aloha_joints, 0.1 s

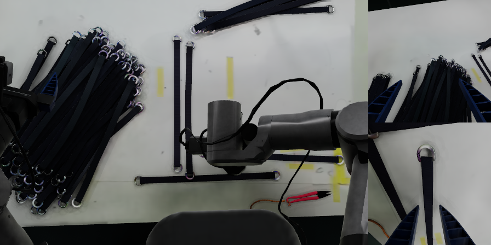R joints -69 -35 93 -96 119 -75 91, 274 -136 21, -1 -18 -98, 99 -11 1, 36. L joints -6 14 33 -126 -137 -83 -63, 431 321 250, 78 -22 -59, -25 -97 2, 102. Camera 144 8 1172, 18 -1 -98, -4 -100 0
[-0.106, 0.250, 0.571, -2.200, -2.383, -1.451, -1.106, 1.00, -1.198, -0.610, 1.621, -1.671, 2.075, -1.314, 1.595, 0.35]

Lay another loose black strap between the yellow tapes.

[-0.106, 0.250, 0.571, -2.200, -2.383, -1.451, -1.106, 1.00, -1.239, -0.604, 1.692, -1.669, 2.052, -1.258, 1.612, 0.36]
